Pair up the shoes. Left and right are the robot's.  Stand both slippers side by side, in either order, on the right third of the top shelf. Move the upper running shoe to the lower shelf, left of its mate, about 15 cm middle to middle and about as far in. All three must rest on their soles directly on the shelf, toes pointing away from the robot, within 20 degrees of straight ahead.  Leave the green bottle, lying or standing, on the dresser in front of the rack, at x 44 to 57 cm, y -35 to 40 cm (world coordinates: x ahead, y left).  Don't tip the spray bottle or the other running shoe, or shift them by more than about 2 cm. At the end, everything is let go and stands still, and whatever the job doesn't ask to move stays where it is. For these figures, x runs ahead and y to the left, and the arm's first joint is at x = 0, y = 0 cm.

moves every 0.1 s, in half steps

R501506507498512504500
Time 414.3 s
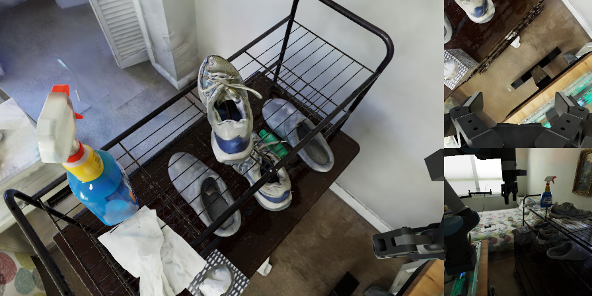C563 R564603263500600502600500500085

R500510513498522510500
R501524531494550522500
R502536547492572532500
R503550565487598542500
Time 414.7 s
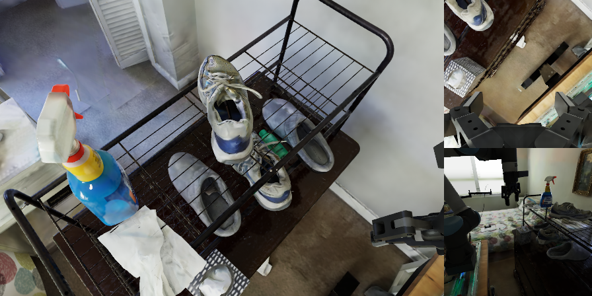C563 R564605266492600501598508483085

R504560581485618551500
R504566590483632556500
R504570597481638560500
R503570598482642562500
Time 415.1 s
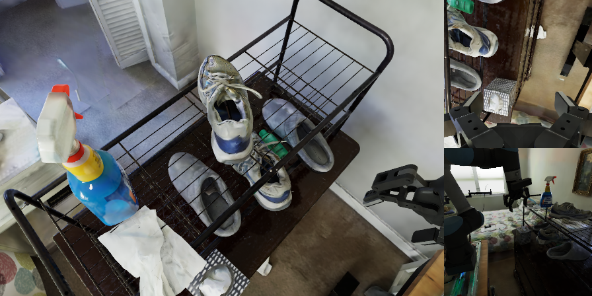C563 R564612277472596505573525436085

R502570600482644562500
R501570602482644562500
R500568604482644562500
R497570607481644564492
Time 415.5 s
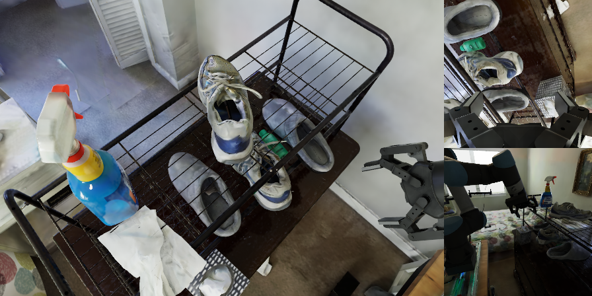C563 R564619289456587522516532406085

R496570608481642564492
R493570609481640564478
R491570610482638562478
R487566609484630559473
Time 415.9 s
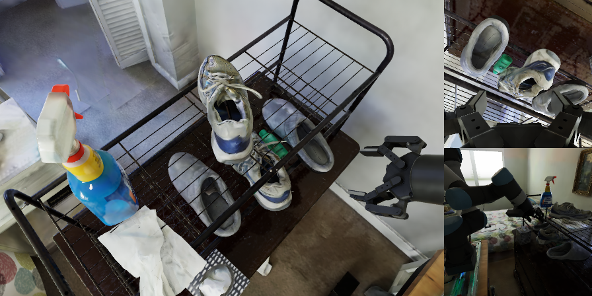C563 R563627303454578543456522413072

R484564605485624557475
R484554587487604547482
R484546572490586540485
R488534545494558528494
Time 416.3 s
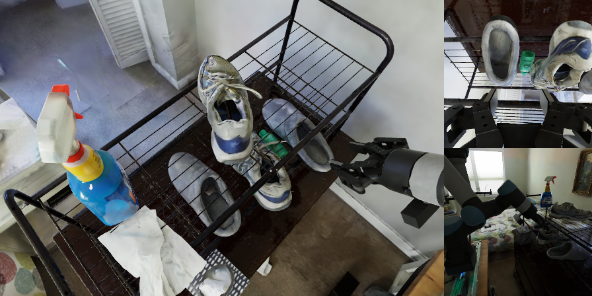C563 R562633315462572558420506440051

R493524525494536517500
R494514513498520510500
R497508505497510505500
R497506501
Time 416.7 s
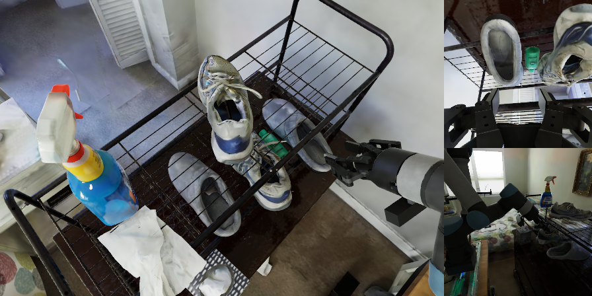C563 R561635317465571562413500450048

R498504499
hold
hold
hold
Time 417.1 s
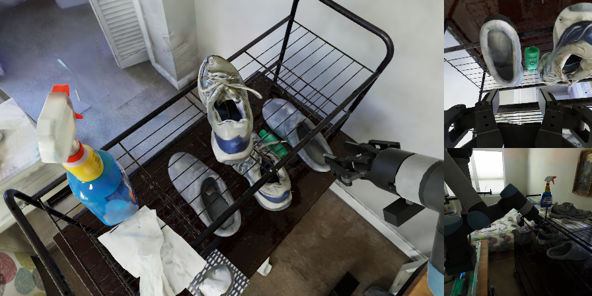C563 R561635317465571562413500451048

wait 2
R497512505
R494524513
R486554529501496498500
R480578544
R472604560500494500500
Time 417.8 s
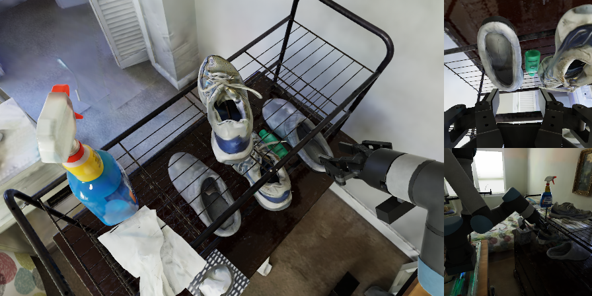C563 R559641320465571561413500450048

R467622571
R468618569
R470608565
R471590557
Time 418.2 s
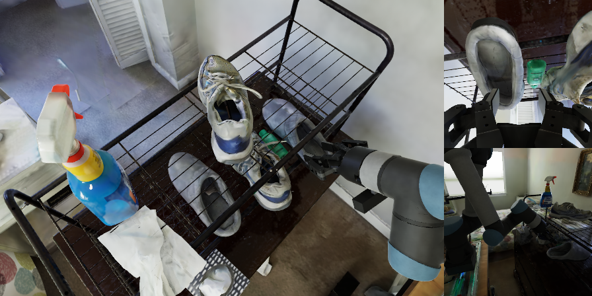C563 R556654328463571560414500448048

R474574552500498500500
R474562547
R474556545
R476548542
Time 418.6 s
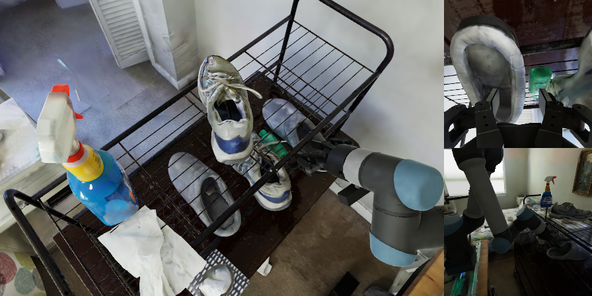C563 R552663333463571560415500448048

R478544538
R485532528502500501460
R489520519502500501460
R495510511502500501460
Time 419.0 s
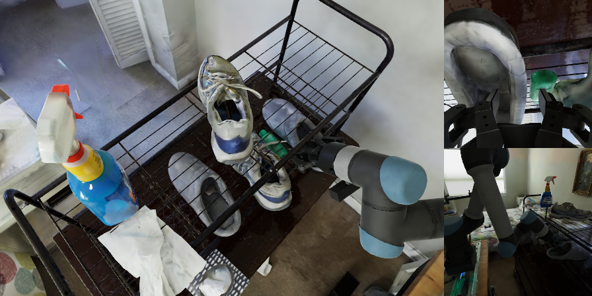C563 R550667337463571560415500447042

R497504505
R498500504500500500465
R499498502500500500479
R506486492500500500479
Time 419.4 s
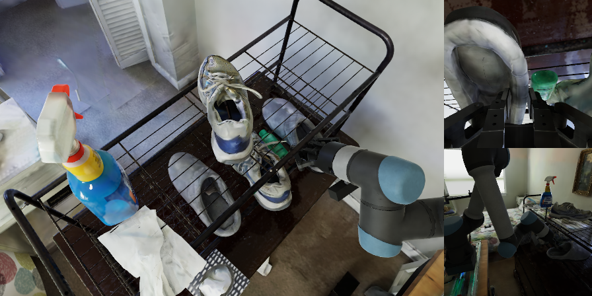C563 R550667337463571560415500447021

R514474480500500500479
R519462469
R525454461
R521460468
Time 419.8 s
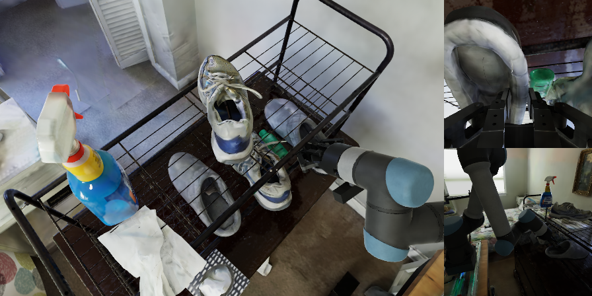C563 R552664335463571560415500447021

R515470476
R511482485
R506488492
R504492495
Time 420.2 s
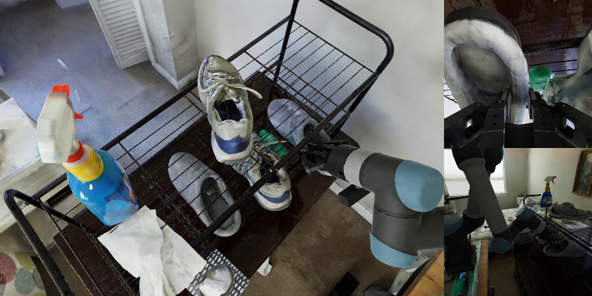C563 R553661332463571560415500447021

R504494497
R504496497
R503498499
hold
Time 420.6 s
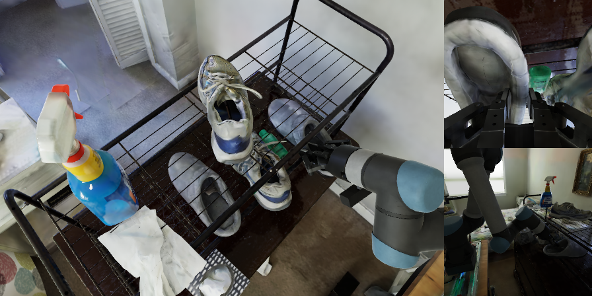C563 R553661332463571560415500447021

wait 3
R509496491497500496490
R517492477495500496490
R539482450490500493490
R559472426485500491490
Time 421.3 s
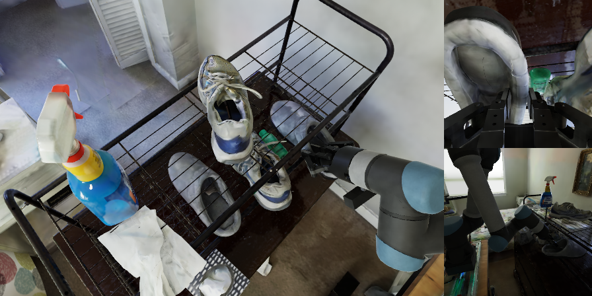C563 R555660330464572559415500447021

R583460393477500487490
R604452367473500483490
R616442351469500481490
R625436340467500480490
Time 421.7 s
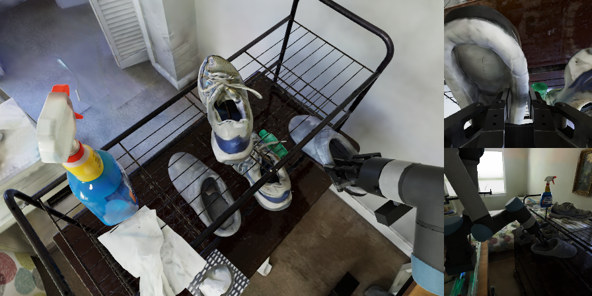C563 R567654316469580551415500447021

R624420361470498484490
R621406382475498486490
R613378429484494492490
R606354468493492497490
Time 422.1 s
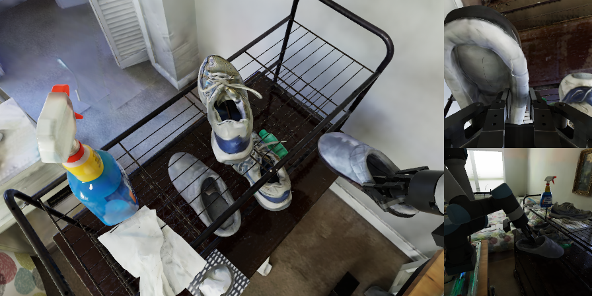C563 R582643302473587541416500446021

R599332504500490500490
R595316529505488503490
R585316549508488506490
R576320560510488507490
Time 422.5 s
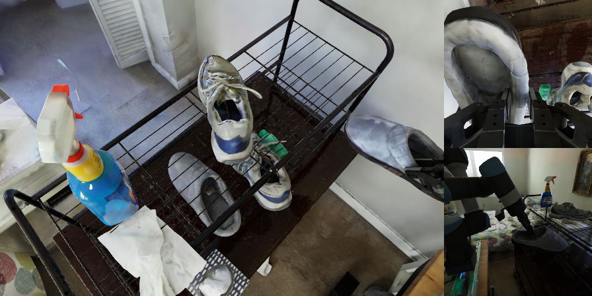C563 R593623304471586541418499443021

R548350577512488508490
R523380592512490508490
R484428619514490509490
R452468641513490510490
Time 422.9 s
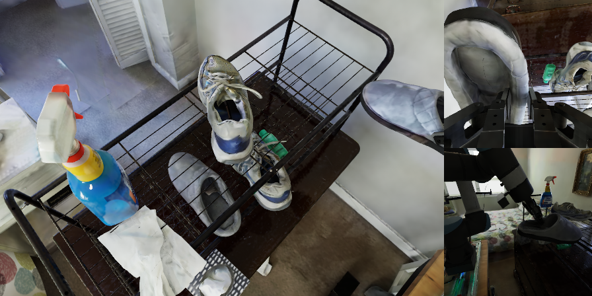C563 R597607314466583544421500439021

R421500660513490510490
R399522674515490511490
R387534681515490511490
R378542686514490513490
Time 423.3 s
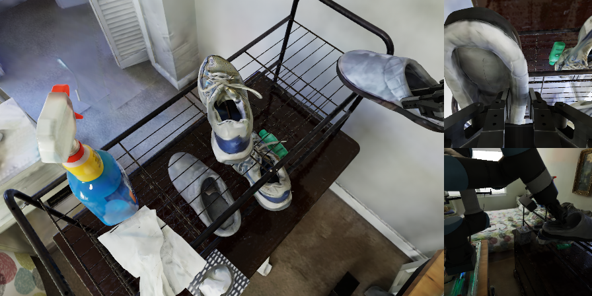C563 R587609334461579547423500436021

R375546689514490513490
R373548688514492513490
R378548681514492513490
R382546672515492511490
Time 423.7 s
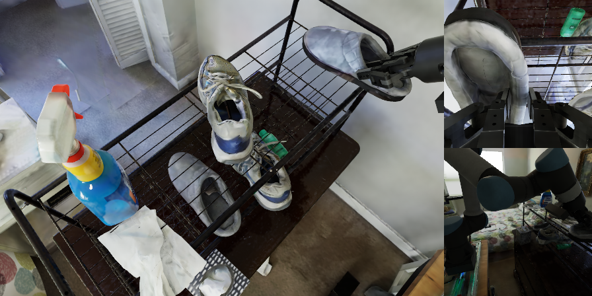C563 R573614356455574550425500433021

R402546644511492510490
R418548619508494506490
R442550581503496504490
R459552554
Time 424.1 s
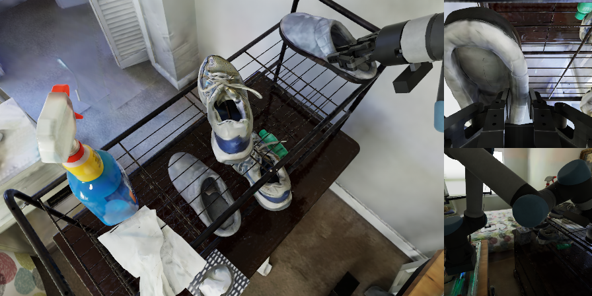C563 R563619371452571551427500431021

R475540530
R485530517
R491518509
R493510506
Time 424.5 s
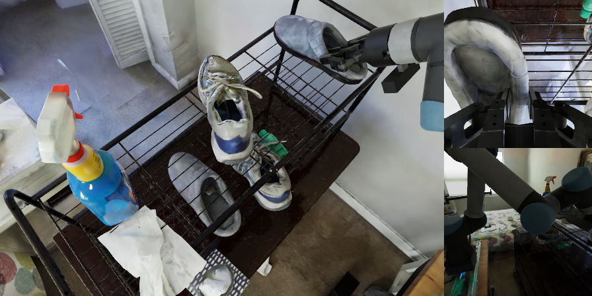C563 R561623374451571551427500431021

R496506505
R496504505
R496502503
R496502503
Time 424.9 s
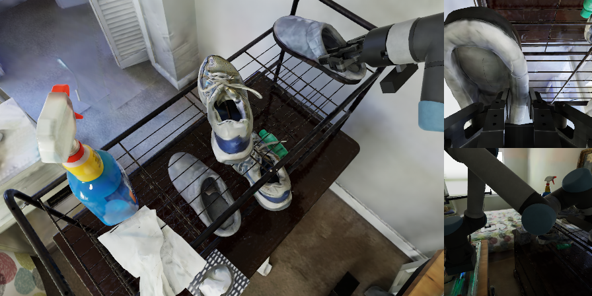C563 R561624374451571551427500431021

hold
hold
hold
hold
hold
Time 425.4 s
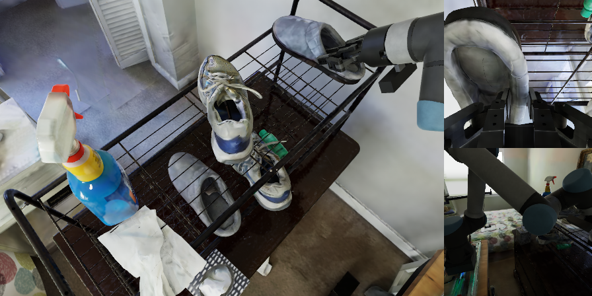C563 R561624374451571551427500431021

R501500498500500500527
R501500498500500500527
R501500498500500500527
R501502498500500500527
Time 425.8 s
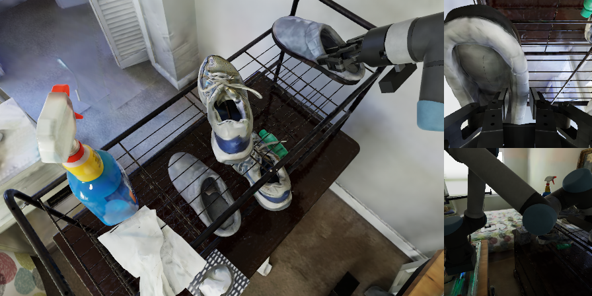C563 R561624374451571551427500431034

R509490491500500500521
R514478484500500500506
R530456459
R543436436
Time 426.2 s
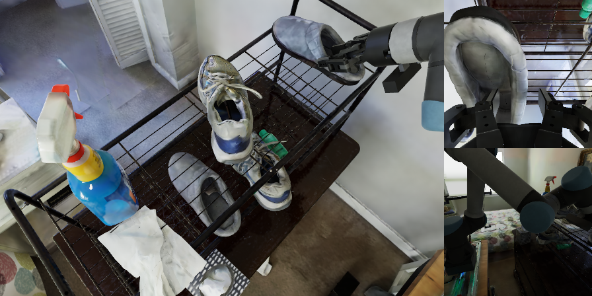C563 R562621373451571551428500431048

R552436398500502500500
R556442365500504500500
R550470331500508500500
R544496306500510500500
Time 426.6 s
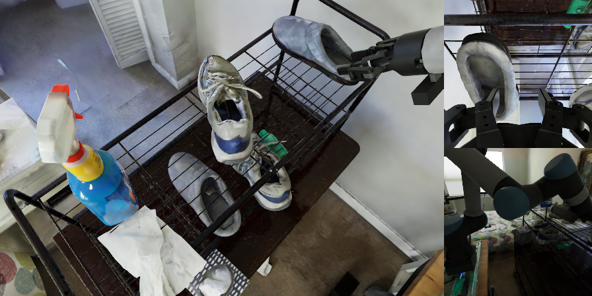C563 R568615358452571552426500432048

R526520292500512500500
R510534284500512500500
R472546291500514500500
R439554299500514500500
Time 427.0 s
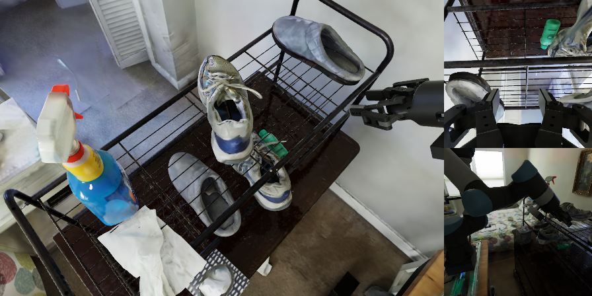C563 R569618333455571554423500436048

R402560317500514500500
R374564331500512500500
R356564340500512500500
R346564347500512500500
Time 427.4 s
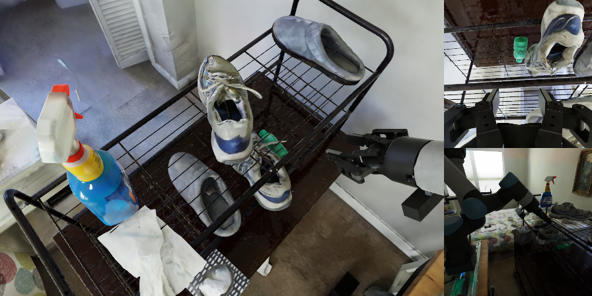C563 R555625313458571557420500440048

R343564350500512500500
R340564351500512500500
R340566351500512500500
R340566351500512500500
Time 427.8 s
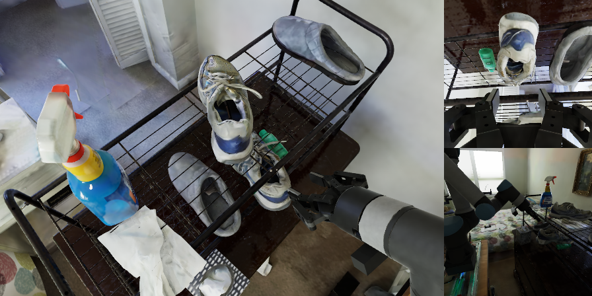C563 R536632295461571559417500444048

R339566352500514500500
R339566352500514500500
R350562362500512500500
R360556373502510501500
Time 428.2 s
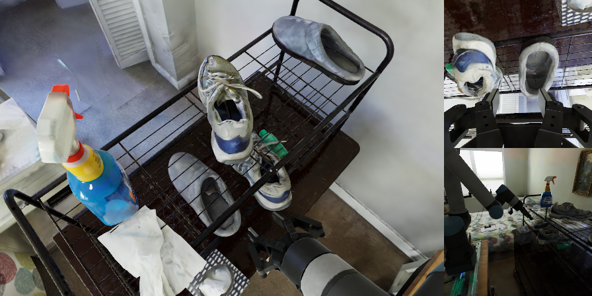C563 R517640278464571560414500449048

R389544397502508501500
R412536419502506501500
R441524446
R464514468
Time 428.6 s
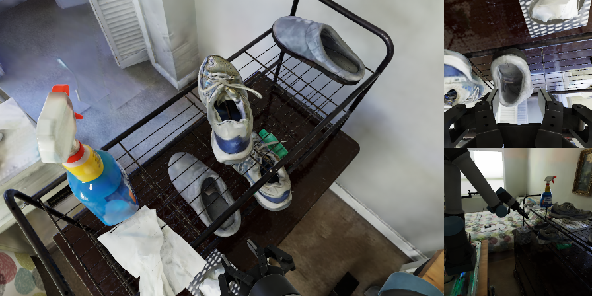C563 R506645268466571562413500451048

R479508484
R490504493
R495502497
hold
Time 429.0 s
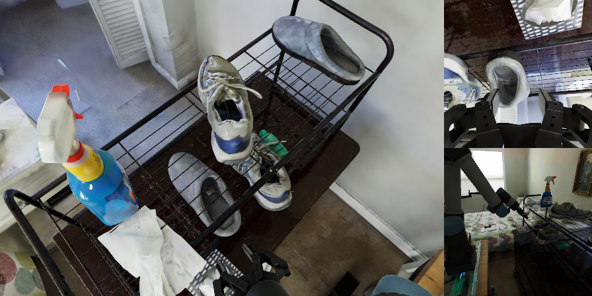C563 R504645266466571562413500452048

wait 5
R496508509500498500500
R490518517502496501500
R479538541503490504500
R468556560506484505500
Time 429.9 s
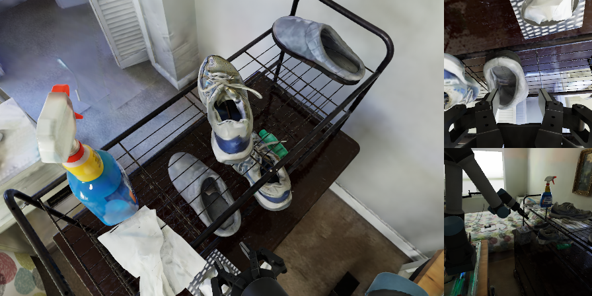C563 R503648268465570562413500450048

R456576581508480506500
R449590595512476508500
R451588592510478507500
R454582584508482506500
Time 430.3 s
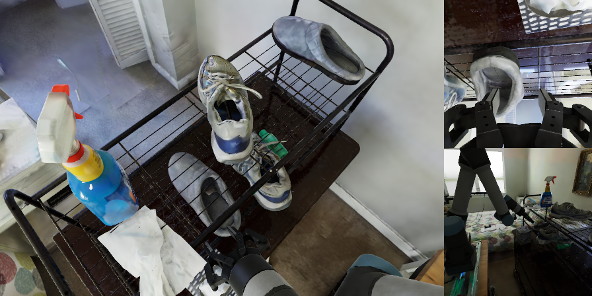C563 R497657278457567561418500443048

R461570570506486505500
R466560559505490504500
R469552552504494502500
R469548547
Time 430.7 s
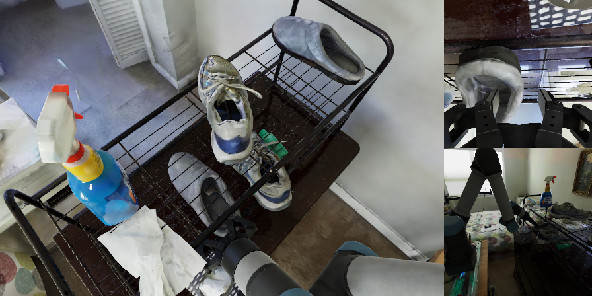C563 R492665285453565560421500439048

R471544544
R472540540
R481528531500500500460
R488518521500500500460
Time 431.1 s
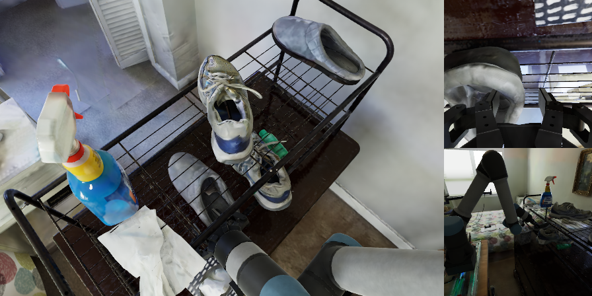C563 R489670290453565560421500438048

R495510511500500500460
R499504506
R501502503500500500465
R502500501500500500480
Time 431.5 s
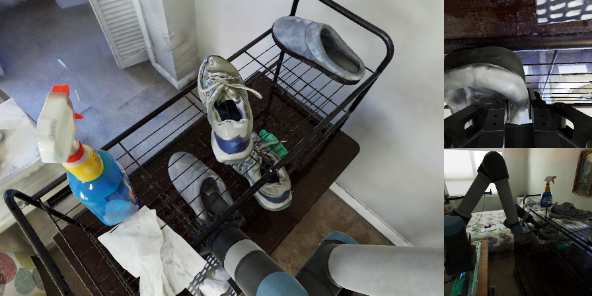C563 R488670291453564560421500438020

R511490490500500500481
R519478478500500500481
R528466469
R531458462
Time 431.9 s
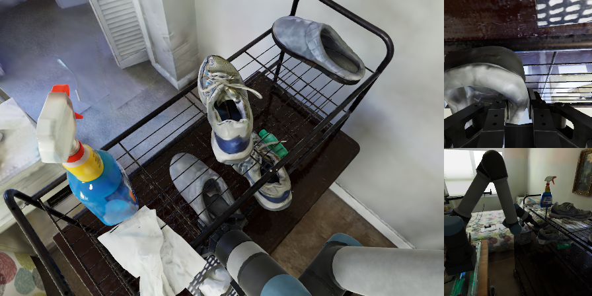C563 R490669289453565560421500438020

R526462468
R518472475
R510480483
R505488489
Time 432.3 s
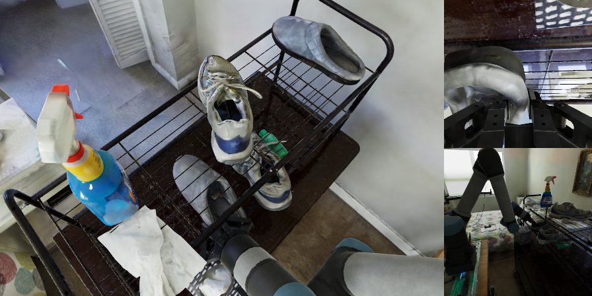C563 R492666287453565560421500438020

R502490492
R501492494
R501492494
R500494496
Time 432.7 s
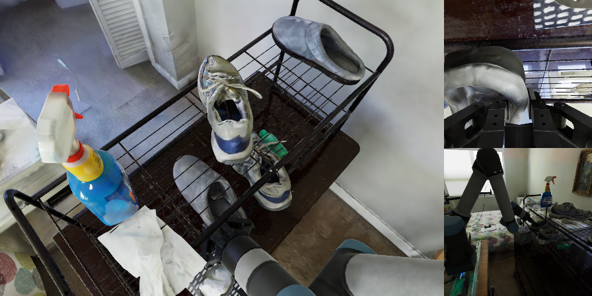C563 R493665286453564560421500438020

hold
hold
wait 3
R511498492496500498490
R521492479495500497490
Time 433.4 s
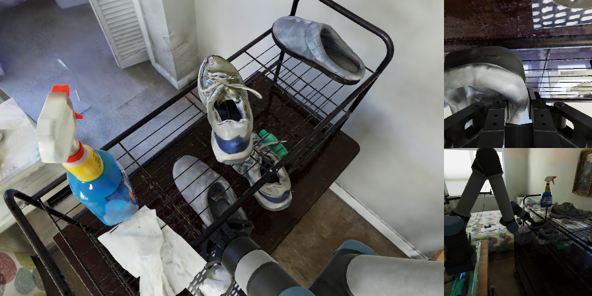C563 R493664285453565560421500438020

R545478450488500492490
R567466427484500488490
R595450396478500481490
R617440371473500477490
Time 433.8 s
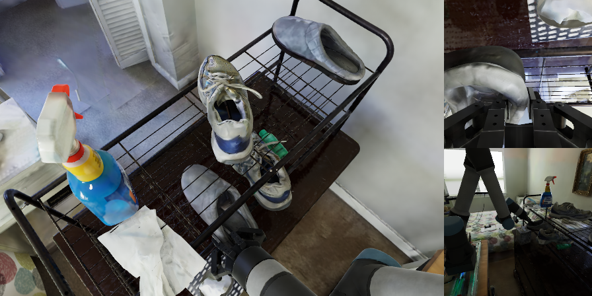C563 R500661278456570556421500438020

R635432353468500474490
R644428342467500471490
R647422341464500472490
R648418344464502472490
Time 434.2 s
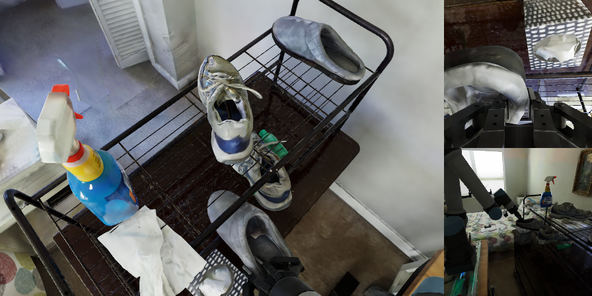C563 R516651260465582546421501438020

R637402376468502474490
R626386409471504478490
R611360461476508480490
R597334505479510484490
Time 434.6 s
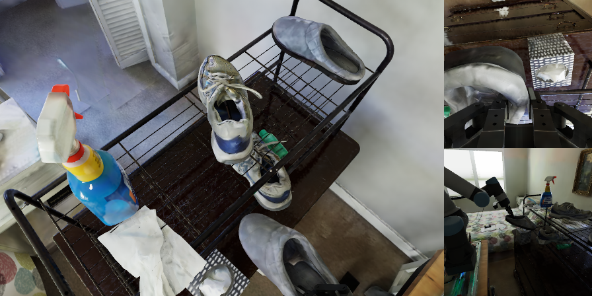C563 R531638248474590536420501439020

R586316542482512487490
R581304567485512489490
R589320592492512494490
R599338610500510500490
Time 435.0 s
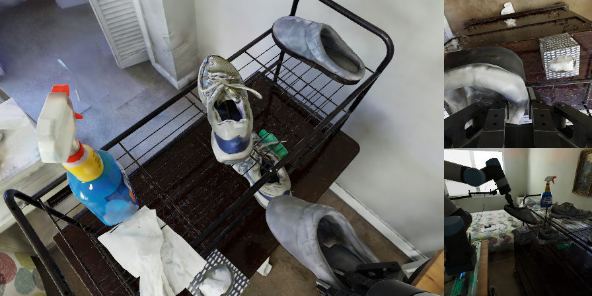C563 R541617255481593531418502443020

R616380634511508510490
R632414652519506516490
R641446665528504520490
R645468676534502522490
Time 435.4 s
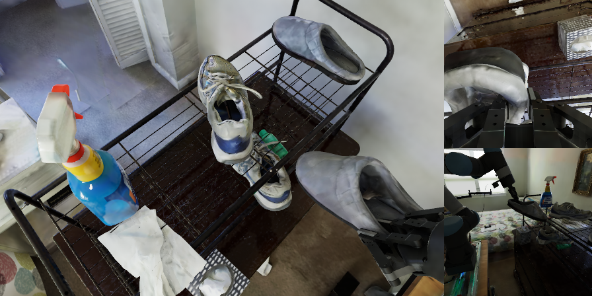C563 R556605273477590537416501446019

R619490681534498522490
R592504686534496522490
R538524692530494521490
R492538697528492520490
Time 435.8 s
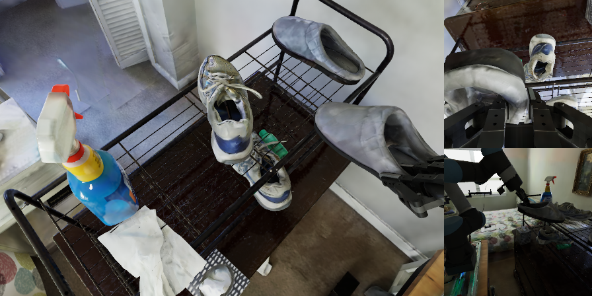C563 R567605295468581548417500445019

R452552698525490518490
R424562701523488517490
R406566701521486516490
R395568701521486516490
